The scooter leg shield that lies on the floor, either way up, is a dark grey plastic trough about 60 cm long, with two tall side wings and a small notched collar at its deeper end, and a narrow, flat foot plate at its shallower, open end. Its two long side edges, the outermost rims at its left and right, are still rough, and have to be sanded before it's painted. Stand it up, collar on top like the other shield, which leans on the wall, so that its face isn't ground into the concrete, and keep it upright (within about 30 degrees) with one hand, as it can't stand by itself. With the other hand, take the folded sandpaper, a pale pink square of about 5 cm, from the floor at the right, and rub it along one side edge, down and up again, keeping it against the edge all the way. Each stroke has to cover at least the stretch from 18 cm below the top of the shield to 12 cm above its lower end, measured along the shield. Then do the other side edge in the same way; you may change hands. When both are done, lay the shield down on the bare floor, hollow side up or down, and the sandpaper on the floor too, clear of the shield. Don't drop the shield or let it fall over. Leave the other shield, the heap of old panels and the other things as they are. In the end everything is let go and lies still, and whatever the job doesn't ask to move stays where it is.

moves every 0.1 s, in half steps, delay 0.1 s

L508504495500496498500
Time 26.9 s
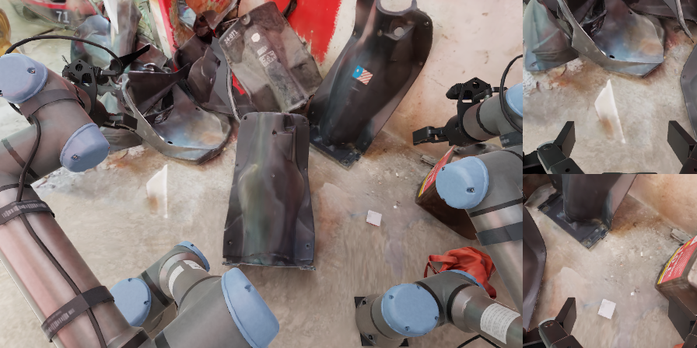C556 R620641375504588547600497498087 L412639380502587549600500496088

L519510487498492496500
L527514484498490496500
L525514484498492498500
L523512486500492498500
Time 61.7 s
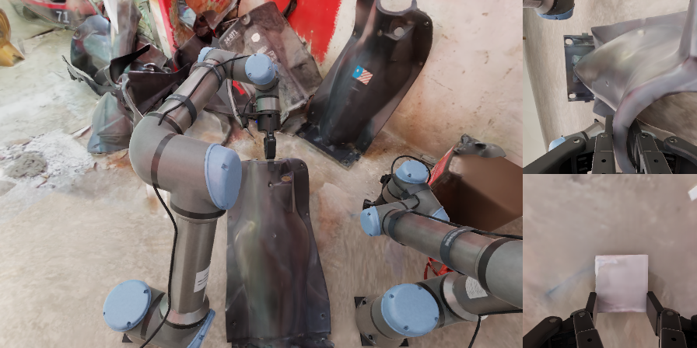C556 R614739363500600499593499462049 L515684379506557418496582557017

R500464502 L500470500
R500464502 L500472500
R498464502 L500470500
R498476504 L500480500
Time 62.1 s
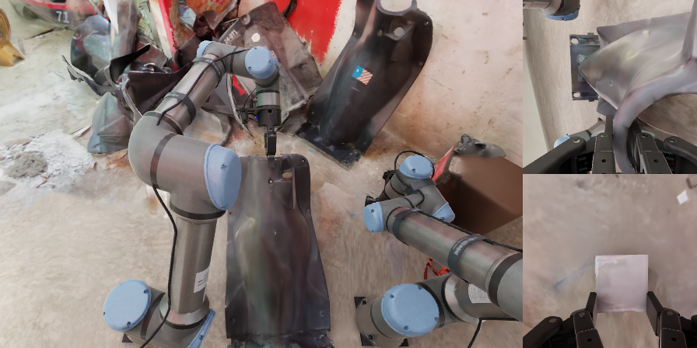C556 R614733363500600499593499462049 L515679379506557418496582557017

R496476504 L500480500
R496474504 L500478500
R494464504 L500470500
R494464504 L500470500502498500490
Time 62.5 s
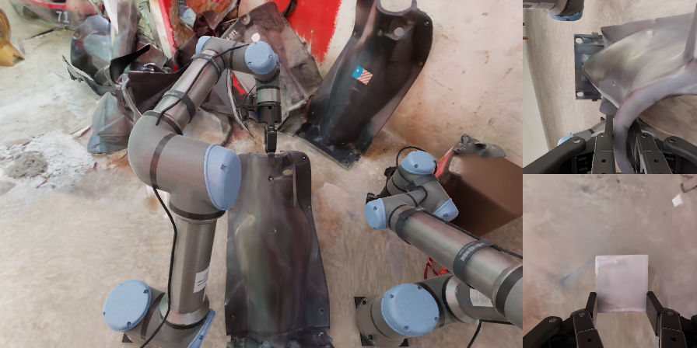C556 R614728363500600499593499462049 L515675379506557418496582557017

R492464503 L498472500
R492464505 L498472500
R492464503 L500470500
R494464506 L500470498
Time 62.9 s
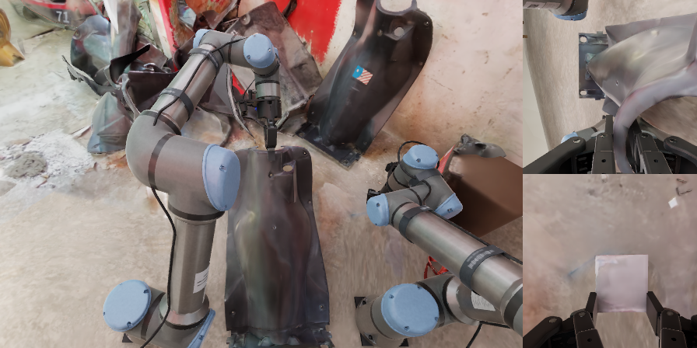C556 R612722364500600499593499462049 L514670379506558418496582557017

R496476504 L500480498
R494476504 L498482498502498500490
R492474503 L496478498
R490464505 L496472498504496500490
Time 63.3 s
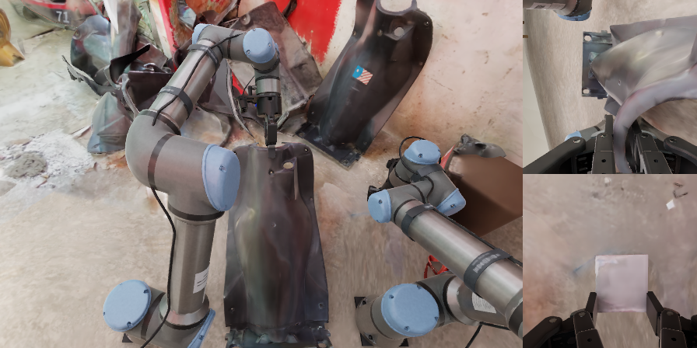C556 R612718364500600499593499462049 L514667379507558419495581558017

R490466505 L496472498
R490466503 L496472498502496500490
R490466503 L496470498502498500490
R490464505 L496470498504496500490
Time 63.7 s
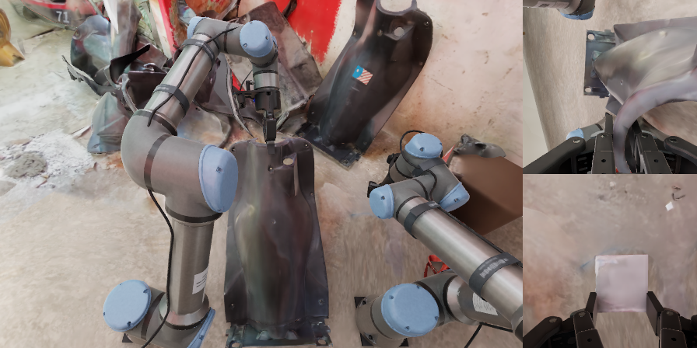C556 R610712364500600499593499462049 L513662379508559420494580559017

R490464505 L498470498
R492476503 L498482498
R488480503502498500490 L498480498502498500490
R484480505502494502490 L494480498504496500490
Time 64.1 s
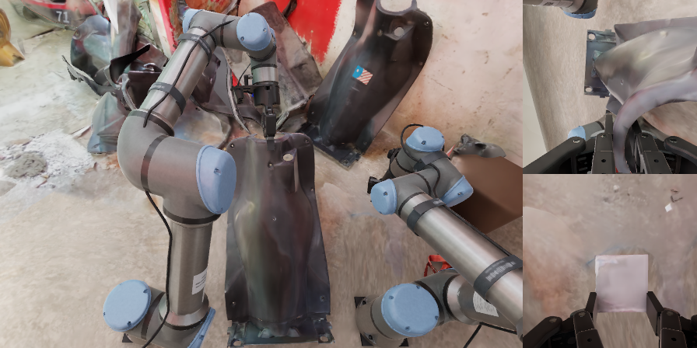C556 R608707365500600499593499462049 L513658379509561421493579561017

R477472508502492502490 L494472496504496500490
R477472508502492504490 L494472496504496500490
R477472506502492502490 L494472496504496500490
R477472506502492502490 L492470497506496500490
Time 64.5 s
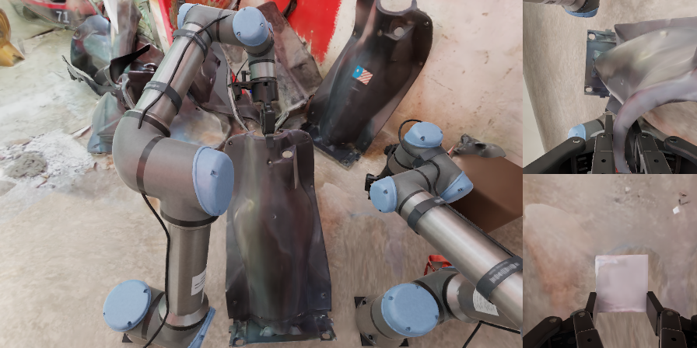C556 R605703366499600500594501466049 L512654378511563423492578562017

R477470506502492502490 L494470498506496500490
R479474506502494502490 L494472498
R477476506502492504490 L492472497504496500490
R473480508502490504490 L492470497506496500490
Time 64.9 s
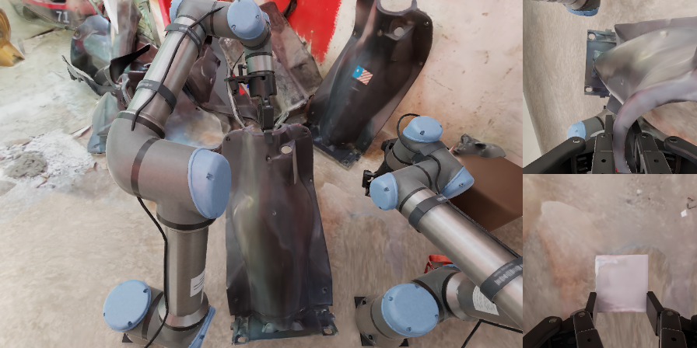C556 R601699367498600501596502471049 L511649378513565425490576565017

R471478510504486504490 L492468499508496501490
R471480508502486504490 L492468499508496501490
R471480508502486504490 L490470499508496501490
R471480508502488504490 L490470497508494503490
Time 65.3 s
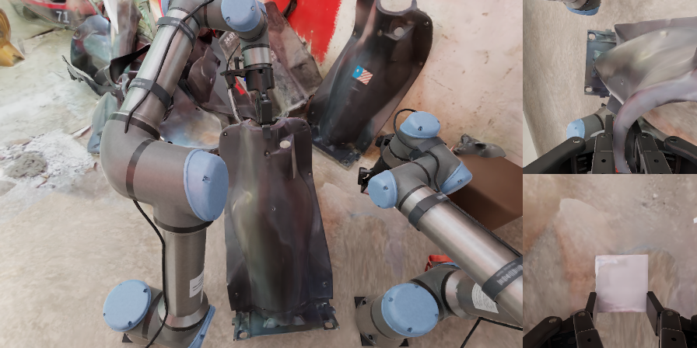C556 R596696368496600502598505478049 L509643378514569429489573568017

R471482508502488504490 L490470497508496503490
R471480508502488504490 L490470499508496501490
R471480508502488504490 L488470499508496501490
R471480508504488504490 L488470499508496501490
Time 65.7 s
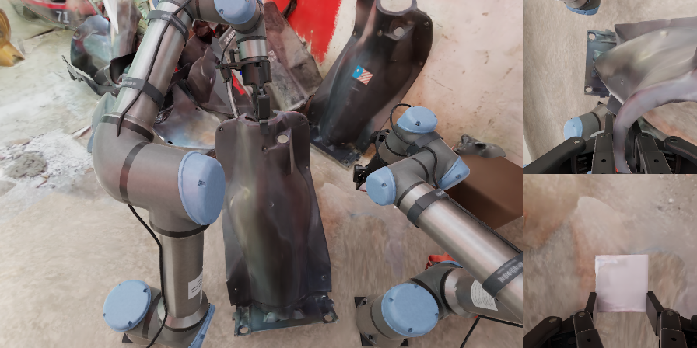C556 R591693370493600502599507486049 L508638378516572433486569571017

R471480508502488504490 L488470499508496503490
R471480508502488504490 L488470499508496501490
R471478508502488504490 L488470501508496501490
R471482508502488504490 L488470499510496501490
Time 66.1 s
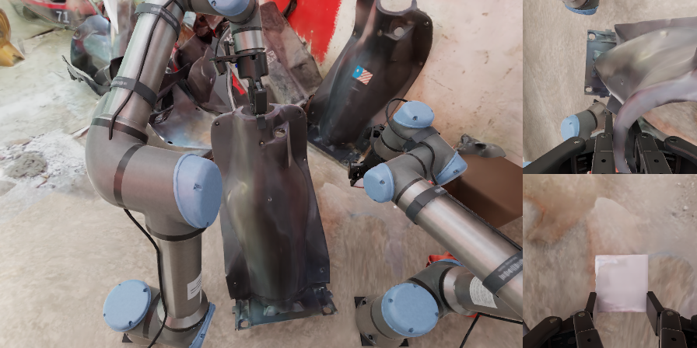C556 R586690371491600503599510493049 L505633378517576437484565574017

R471480508502486504490 L486472501510496503490
R471482508502486504490 L486472499510496503490
R471480508502488504490 L484474501510496501490
R471480508502488504490 L486472499510496501490
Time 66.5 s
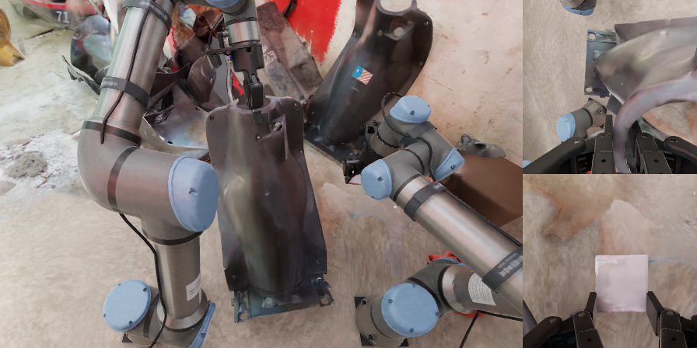C556 R581687372488599503599512502049 L503628378517579442481561577017

R471480510502488504490 L484472501510496501490
R471480508504486504490 L486474501510496503490
R471480508502488504490 L486474501510498503490
R471480508502488504490 L486476501510498503490
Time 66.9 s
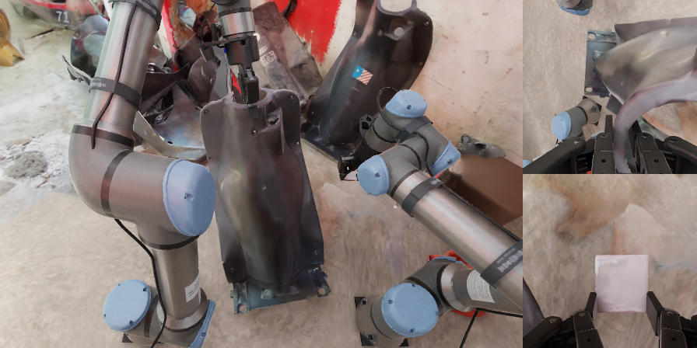C556 R576683374485599503599514510049 L500624378518583447479556580017

R471480508502488504490 L484476501510498501490
R471482508504488504490 L482476501510496501490
R469480508504488504490 L482476501512498501490
R471480508502488504490 L484478501510498503490
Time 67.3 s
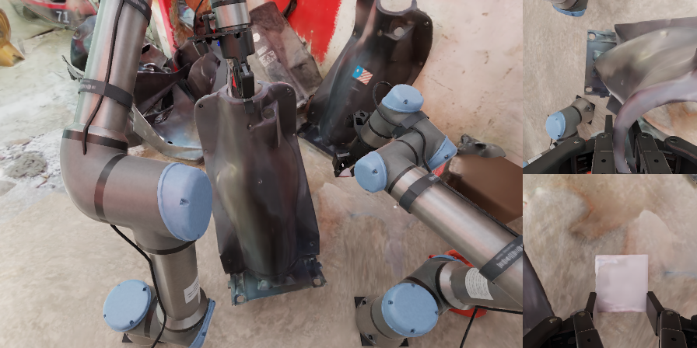C556 R571680375483598503597516517049 L498620378518586453477550583017

R471478508502486504490 L484478501512498503490
R471480508502488504490 L484478503510498503490
R471480508502488504490 L482478501512498503490
R471482508502488504490 L480480500510498503490
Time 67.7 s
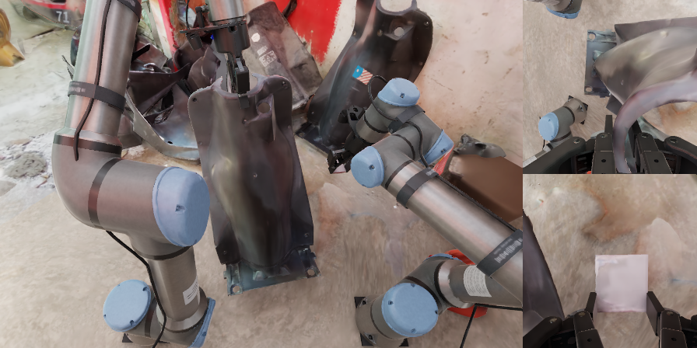C556 R566677377480598503595518525049 L495616378517590459476544586017

R471480508502486504490 L480480498510498501490
R471480508502488504490 L480482500510500501490
R471480508502488504490 L480482500510500501490
R471480508502488504490 L480482500512500503490
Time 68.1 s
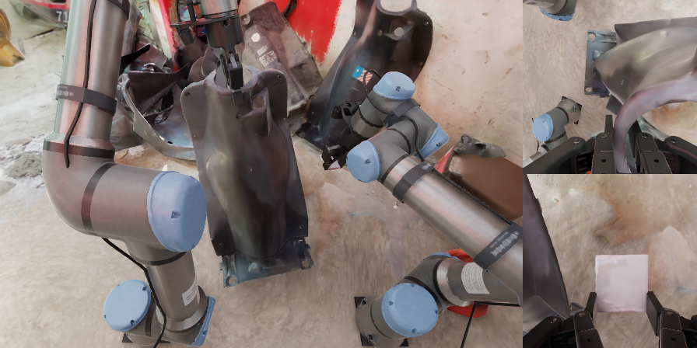C556 R561674378478597502592520532049 L491612378517592465475538589017

R471480506502486502490 L480482500510500503490
R471480508502488504490 L478482498510500503490
R471480506502488504490 L476482498510500501490
R471480508502488504490 L476482498512502501490
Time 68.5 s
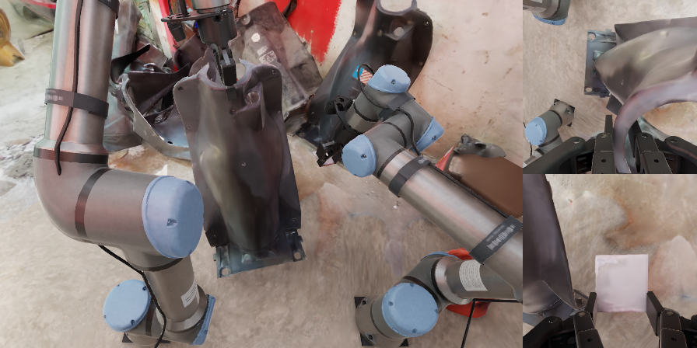C556 R556671379476597501589522540049 L487609378516594471474532591017

R469480508502486504490 L476484498512502501490
R471482508502488504490 L476484498510502503490
R471482508502488504490 L474484498510502503490
R471480508502488504490 L476484500510502503490
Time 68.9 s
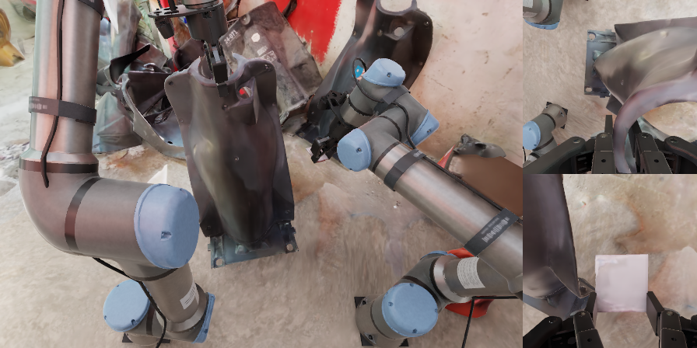C556 R551668381473596500585523547049 L483606378515596477474526593017

R471480508502486504490 L474484498510504501490
R471480506502488504490 L474486496508504501490
R471480506502488504490 L472488494508504501490
R471480508502488504490 L472488496508504501490
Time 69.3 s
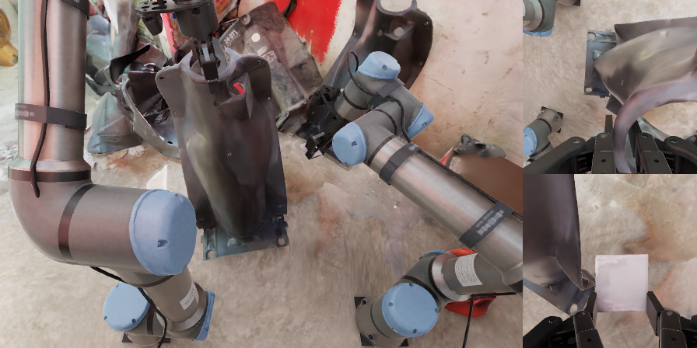C556 R546665382471596499581525553049 L478603377513598482476520595017

R471480508502486504490 L472488496508504501490
R471480508502488504490 L472488496508504501490
R471480506502488504490 L472488494508504501490
R471480508502488504490 L472490494508506501490
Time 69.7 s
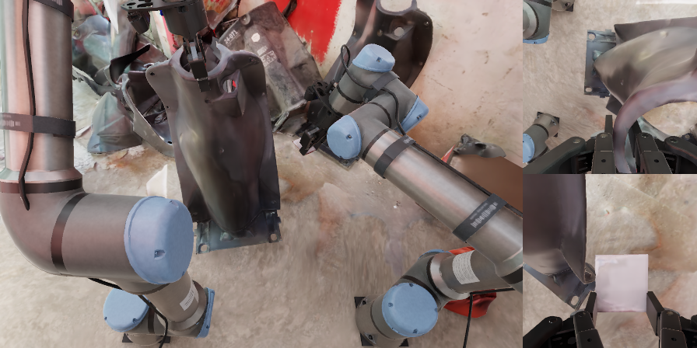C556 R541662383469595498576526560049 L474601376513598487478516596017

R471480506502486502490 L470492494506506500490
R471480508502488504490 L471494492506506500490
R471480506502488504490 L471494492504506500490
R471482508502488504490 L471494492504508500490
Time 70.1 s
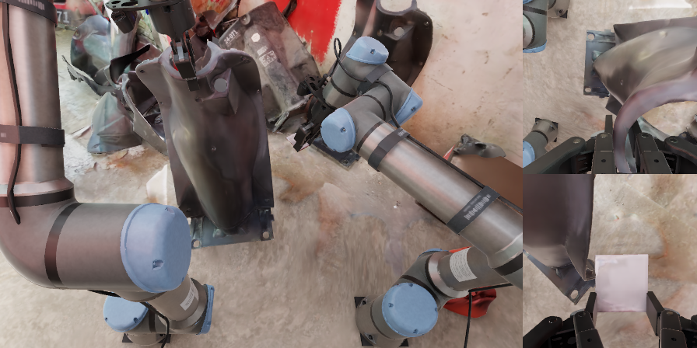C556 R536658384467594497570527566049 L468600375512599490482512598017

R471480508502486504490 L470496494504506500490
R471482508502488504490 L471496492504506500490
R471480506502488504490 L471498492504506500490
R471480506502488504490 L471500492502508500490
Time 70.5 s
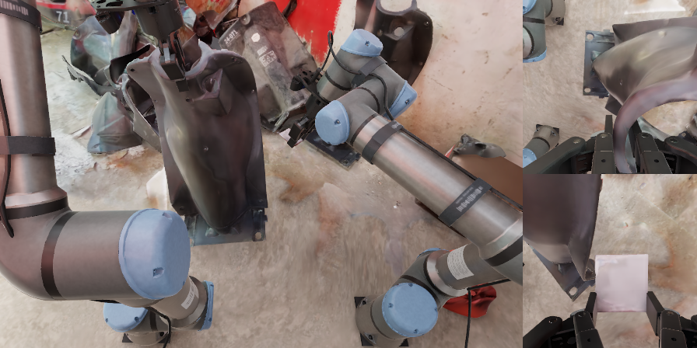C556 R531655386465594495564528571049 L463599373512599492486509599017

R471480508502486504490 L471502492500508500490
R471480508502488504490 L471502492500508500490
R471482508502488504490 L471504492500508500490
R471480506502488504490 L471504490500508500490
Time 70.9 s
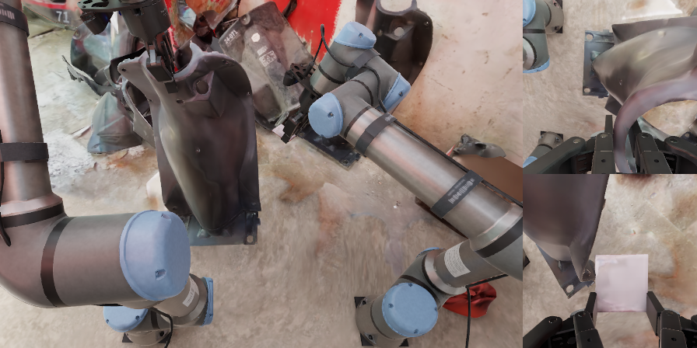C556 R526652387464593493558528576049 L458599372512599492490509599017

R473482506502486504490 L471502492500506500490
R471480506502488502490 L471504492500506500490
R471480508502488504490 L471508492498506500490
R471480508502488504490 L471512492498508500490
